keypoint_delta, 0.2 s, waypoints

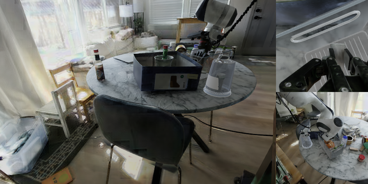R 311 294 813, -44 86 -27, -16 22 96, 22. Camera 336, -2 47 88, 100 5 0

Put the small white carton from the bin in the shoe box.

R522478496434473557447461516
